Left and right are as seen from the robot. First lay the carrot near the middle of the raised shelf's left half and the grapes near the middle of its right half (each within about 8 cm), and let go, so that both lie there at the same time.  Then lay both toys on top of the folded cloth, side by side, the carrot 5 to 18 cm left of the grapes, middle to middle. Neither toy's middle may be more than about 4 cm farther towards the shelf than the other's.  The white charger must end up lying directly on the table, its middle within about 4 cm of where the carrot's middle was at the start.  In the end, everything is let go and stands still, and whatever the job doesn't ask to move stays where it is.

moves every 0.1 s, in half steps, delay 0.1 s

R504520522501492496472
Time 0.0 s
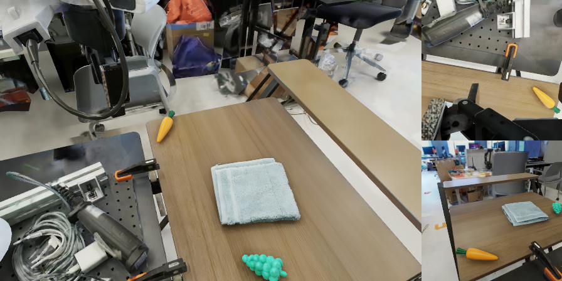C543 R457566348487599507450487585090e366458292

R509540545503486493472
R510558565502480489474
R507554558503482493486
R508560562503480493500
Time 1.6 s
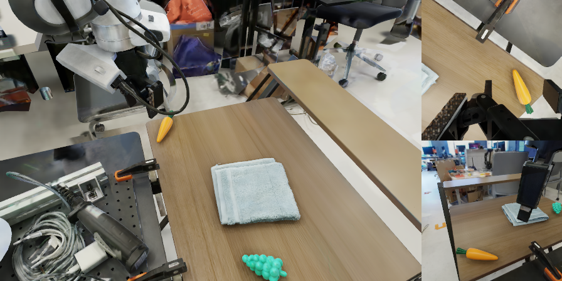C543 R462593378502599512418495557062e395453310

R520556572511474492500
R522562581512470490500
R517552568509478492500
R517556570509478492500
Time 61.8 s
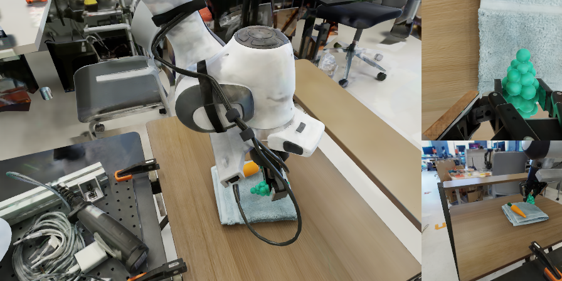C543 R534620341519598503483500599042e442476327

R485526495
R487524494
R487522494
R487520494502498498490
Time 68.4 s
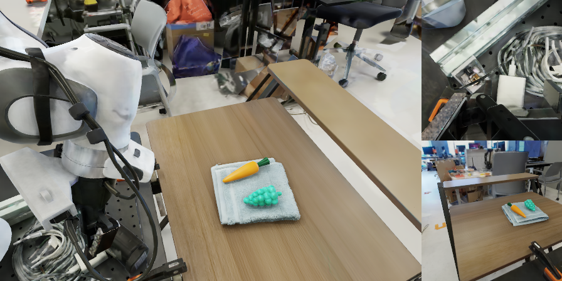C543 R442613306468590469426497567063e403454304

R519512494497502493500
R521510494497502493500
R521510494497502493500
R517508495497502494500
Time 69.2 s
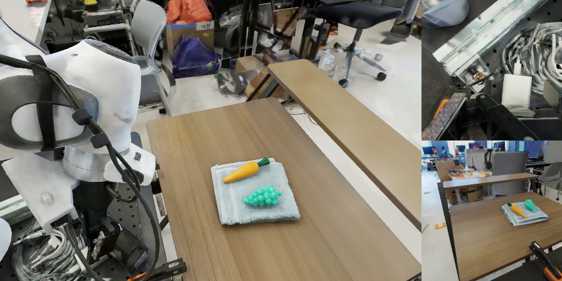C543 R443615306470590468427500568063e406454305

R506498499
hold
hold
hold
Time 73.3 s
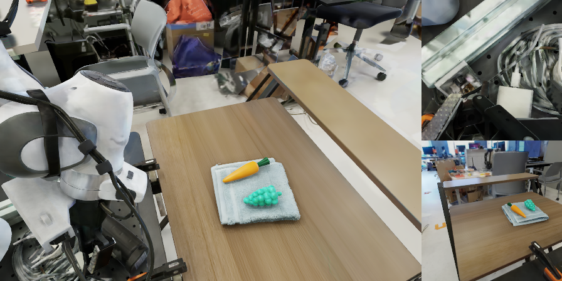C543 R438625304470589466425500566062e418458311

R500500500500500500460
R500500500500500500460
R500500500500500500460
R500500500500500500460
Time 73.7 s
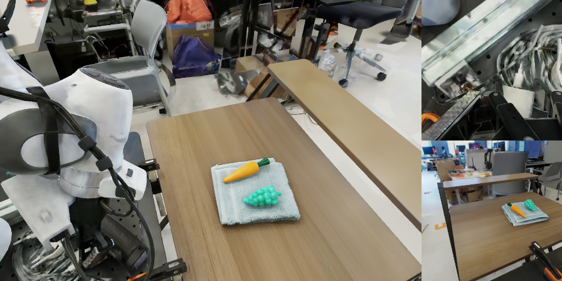C543 R438624304470589466424500565041e417458311

R500498500500500500511
R500496500500500500511
R503498506508514499511
R508498509516530499500
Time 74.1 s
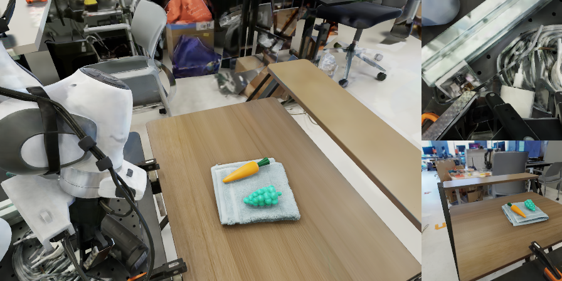C543 R438624304470589466425500566050e417458311

R513502514524542497500
R519504517529546494500
R518504511525536493500
R514508508517522495500
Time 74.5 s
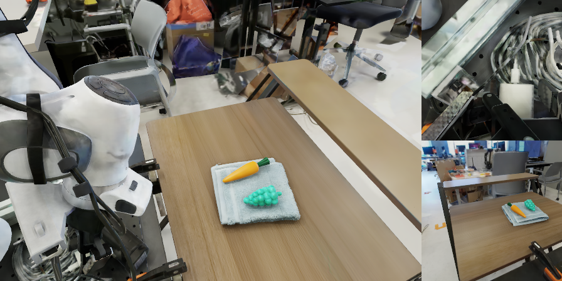C543 R439625306465591480438494578052e417458309

R507510505509510496500
R503510506507504497500
R503508506506502497500
R501508506
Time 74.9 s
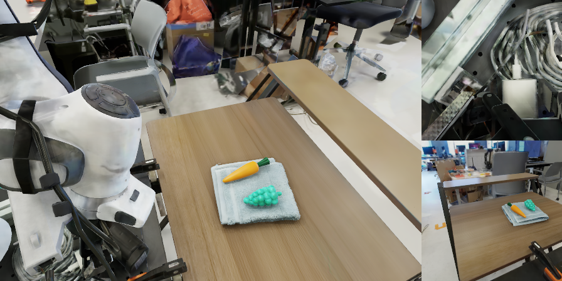C543 R440625306465593486443491582052e418458309

R501506506
R501506506
R501504504
R498502502
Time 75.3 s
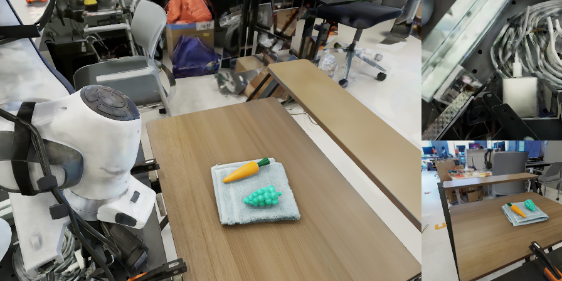C543 R441626306466593487443490582052e418458309

hold
hold
hold
hold
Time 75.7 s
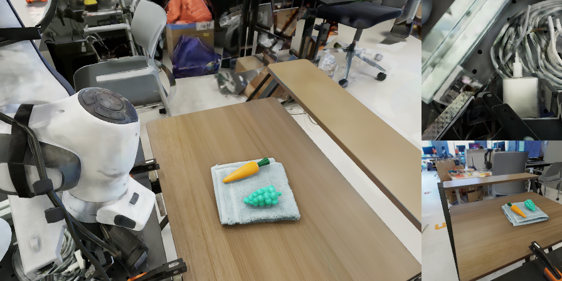C543 R440626306466593488443490582052e419458309

hold
hold
hold
hold
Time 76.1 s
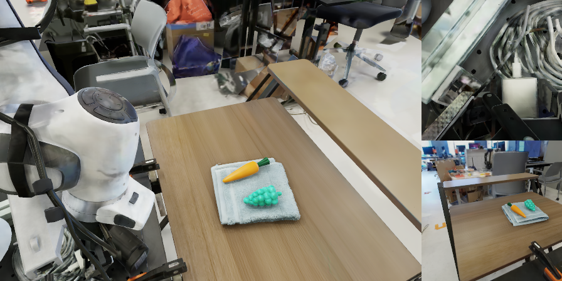C543 R440626306466593488443490582052e419458309

R500498500500502500460
R500498500500500500460
R500498502500500500460
R500498502500500500460
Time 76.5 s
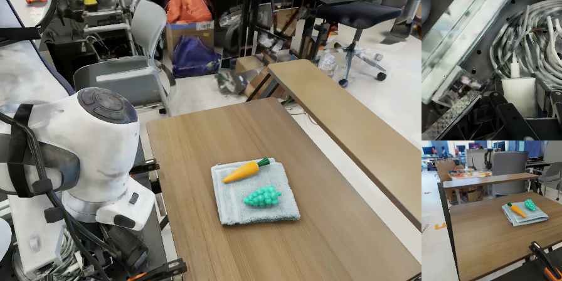C543 R440626306466593488443490582040e419458309

R500498502500500500460
R500498502500500500460
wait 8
R500492498490500514490
R499484496481500526490
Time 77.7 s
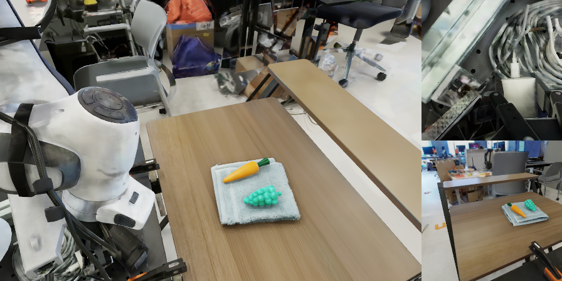C543 R440626306465593488443490582040e419458309

R503478493473500538490
R506476491467500543490
R506484480473500532490
R504494469481500520490
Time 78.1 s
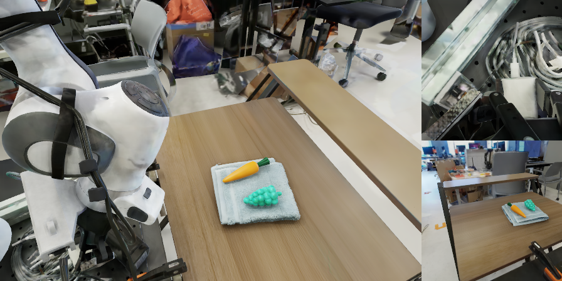C543 R439621306451585480445488583040e419458310

R503498471488500510490
R501492473491500506490
R508460486491500504490
R512428500493500503490
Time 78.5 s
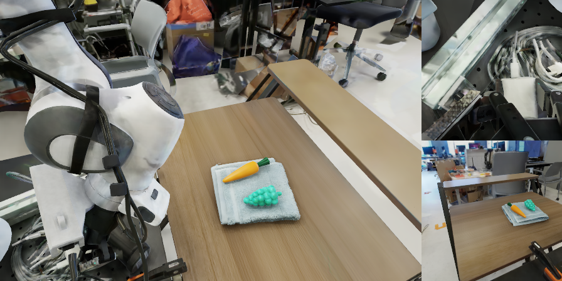C543 R438619304446581477446488583040e420459311

R520392519494498499490
R523366536495498495490
R527372568498498490490
R530386594500500488490
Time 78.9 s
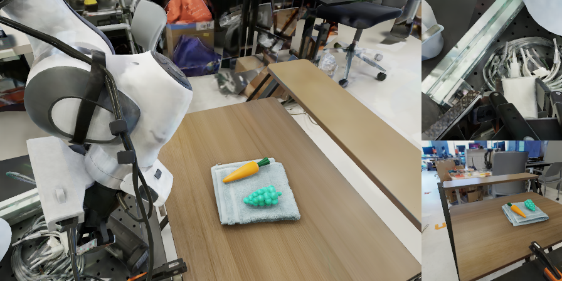C543 R441604309445580476446488583040e408455307

R528428607500500490490
R526464605499500492490
R527492599497500494490
R521506565
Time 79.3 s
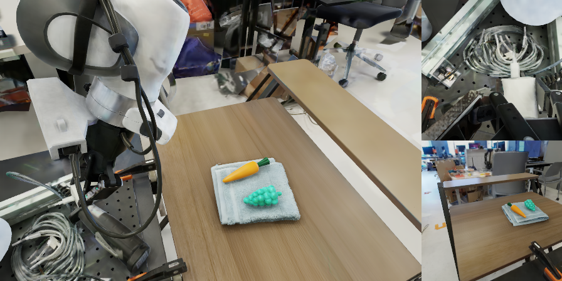C543 R444594323451584479445489583040e398453304

R524520565496502499490
R527532568
R534542583498502498490
R531540567
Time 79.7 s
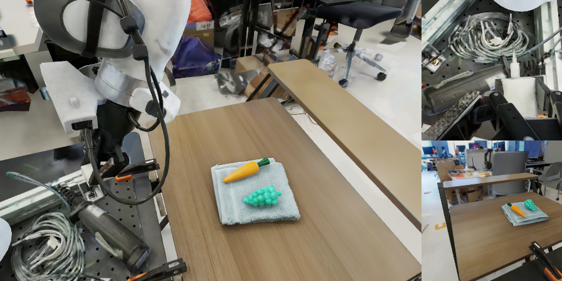C543 R445594333452585480445488583040e400454307

R532544571495500497490
R533546575497502496490
R535548589497502494490
R530542570
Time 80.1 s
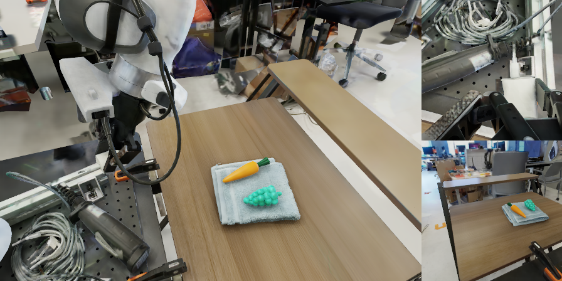C543 R448598343454587482444488582040e406455312

R530544574495502497490
R531548578497502496490
R535552589499502494490
R530546572
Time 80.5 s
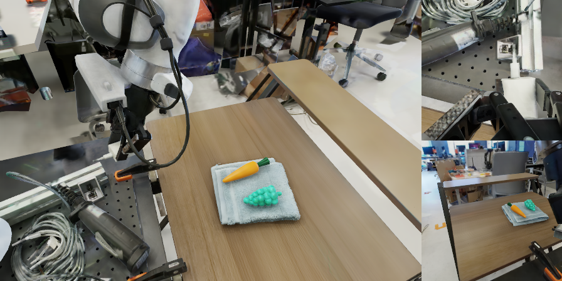C543 R451601354456588483444488582040e410456318

R528548574497502496490
R529550580497502496490
R532554592499502494490
R526548574
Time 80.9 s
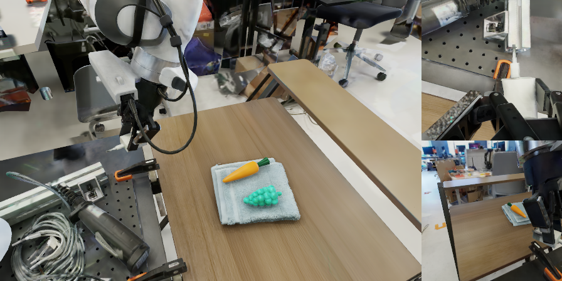C543 R454604364458590484444488582040e415459323

R527552576
R527554580497502496490
R532556592499502494490
R526552574
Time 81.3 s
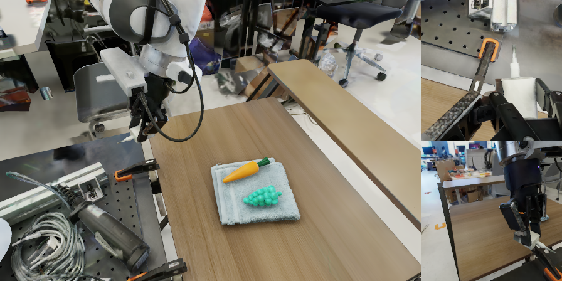C543 R456607375460591486443488582040e419462329

R525554577
R525558581497502496490
R530562592499502494490
R524556575
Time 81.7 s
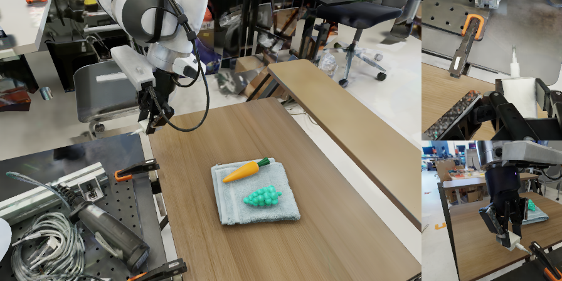C543 R459611385463592487443488581040e423466335

R522564575
R522568575497504496490
R525570577499504496490
R521568569
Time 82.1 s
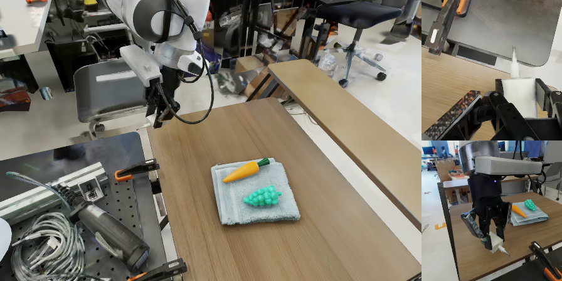C543 R462615395465593488443489581040e426470340

R516570554
R514568542
R512566532
R511562526
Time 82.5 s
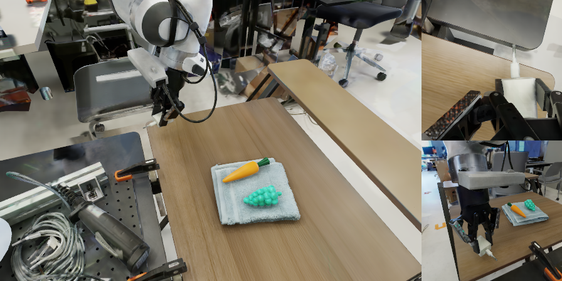C543 R463620402465593489443488581040e430475345

R508558523
R506554521
R506552519
R504552520
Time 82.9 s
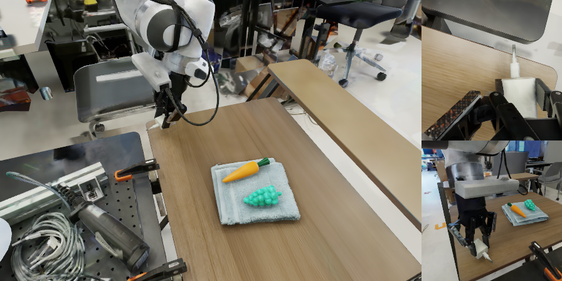C543 R464623404465593489443488581040e432478348

R503550518
R503546516
R502540512
R502536510
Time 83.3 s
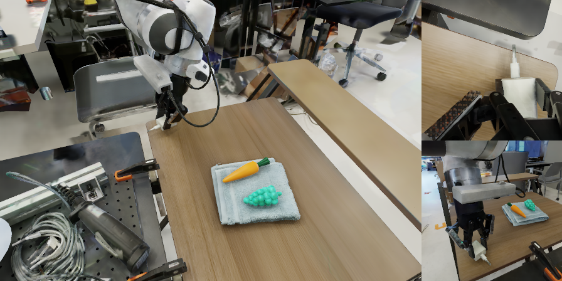C543 R465626406465593489443488581040e433480349

R501534508
R501534506
R501534506
R501532506
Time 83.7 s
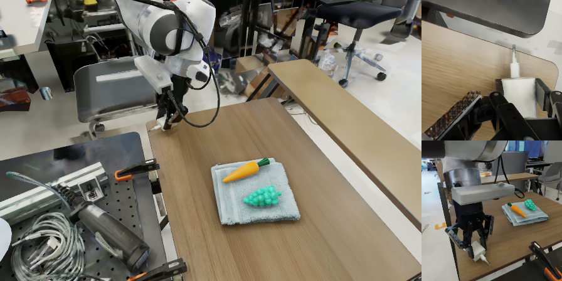C543 R465627406465593489443489582040e433481350

R503524504
R504512501
R506502497
R505500495
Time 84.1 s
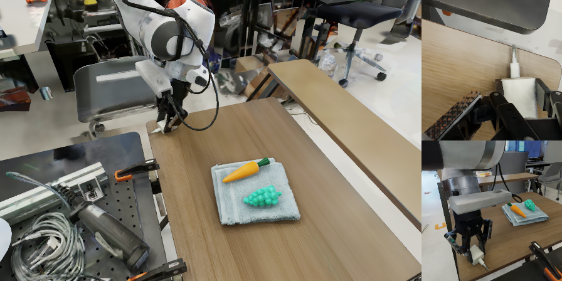C543 R465630408465593488444489582040e434483351

R503500493
R503500493
R503500493
R503500493
R503500493
R501500494
R501500494
R501500496
R501500496
R499498496500498498529
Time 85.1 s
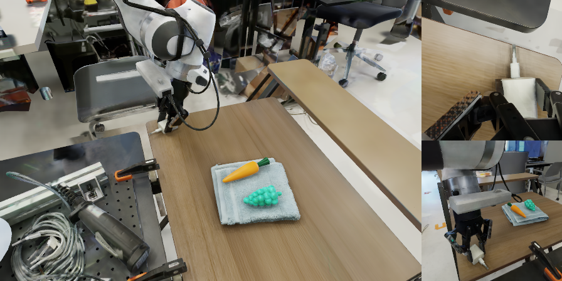C543 R465630407465593488444490582040e434483352

R499498496500498498529
R499498496500498498529
R496496499500500500520
R492468500502500500510
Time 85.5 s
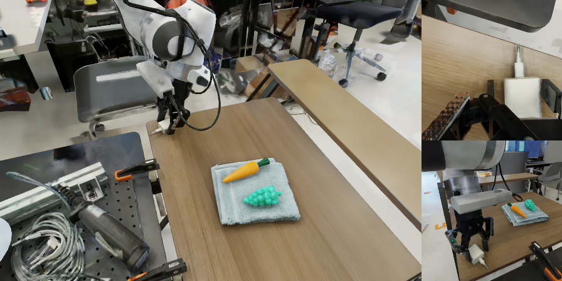C543 R466630406466593487443491582063e434483352

R489440498
R484408493
R479382484
R470364471
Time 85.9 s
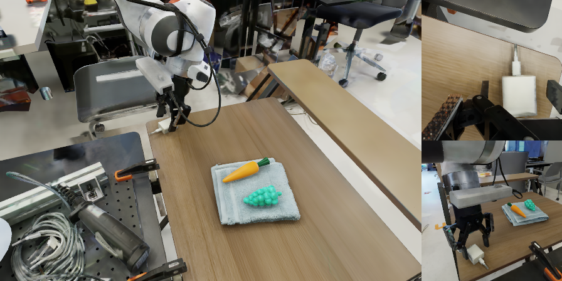C543 R466626407467593488443490582069e432480350

R462358460
R464392462
R472428469
R477462476
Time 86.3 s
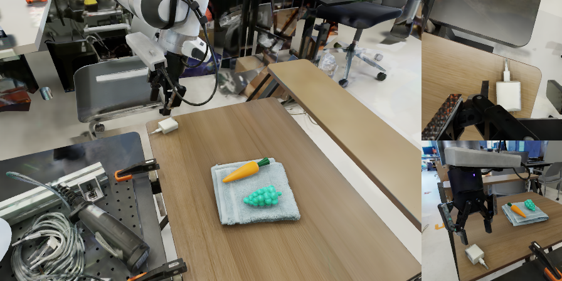C543 R463608404467594489443490581069e426471343

R483482483
R487488486
R490488490
R493486493
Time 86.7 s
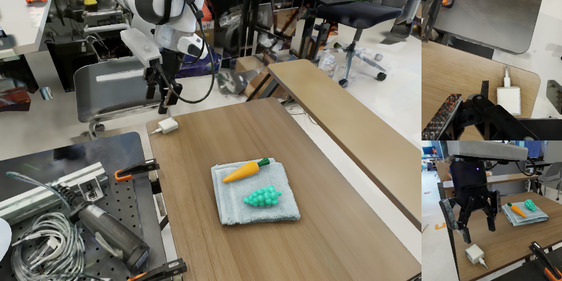C543 R462608402467593488443490582069e424469341

R495486497
R498488498
R498494498
hold
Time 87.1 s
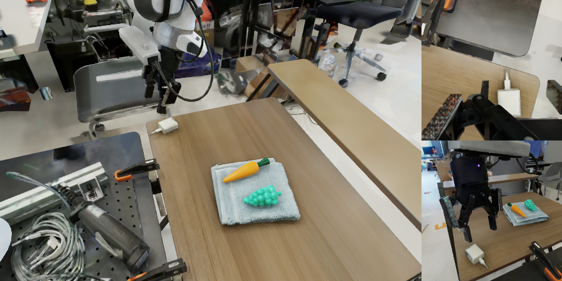C543 R462606402466593488443490582069e423468340

hold
R498504502
R501502504
R501502504
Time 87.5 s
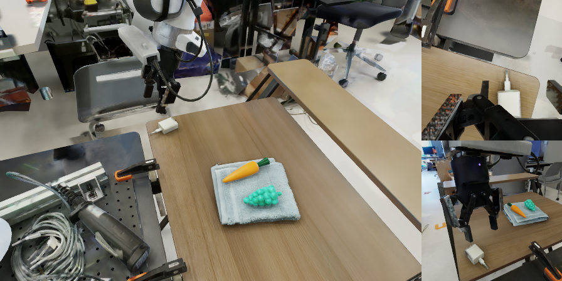C543 R461606401466593488444490582069e423468339

R503502504
R503502504
R503502504
R503502504
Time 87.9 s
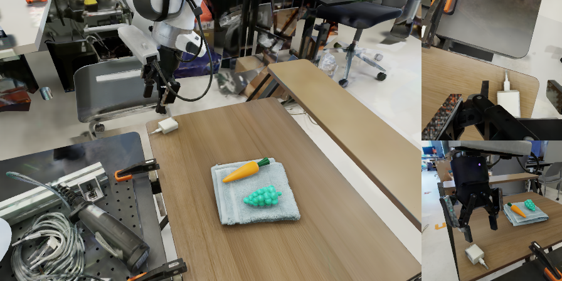C543 R461606402466593488443490582069e423468339

R503502504
R503502504
R503502504
R503502504
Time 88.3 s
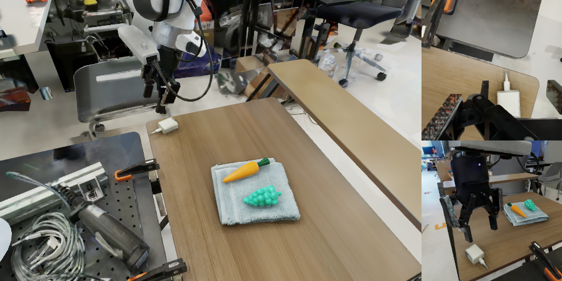C543 R461606402466593488443490582069e423468339

R503502504
R503502504
R503502504
R503502504
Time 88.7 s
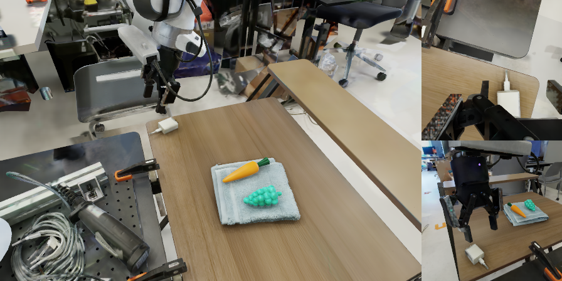C543 R461606402466593488443490582069e423468339

R503502504
R502502502
done
